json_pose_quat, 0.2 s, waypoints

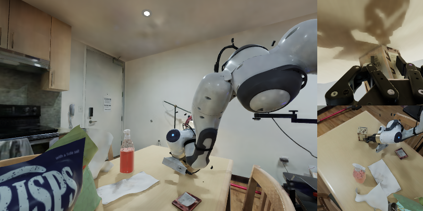R 671 -293 34, 17 -75 -63, 97 2 24, 46. Camera 349 506 364, 54 -84 4, -84 -54 1
{"arm": {"position": [0.671, -0.293, 0.034], "rotation": [0.372, 0.668, 0.609, -0.211], "gripper": 0.046}}

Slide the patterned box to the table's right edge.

{"arm": {"position": [0.661, -0.331, 0.041], "rotation": [0.373, 0.658, 0.617, -0.218]}}
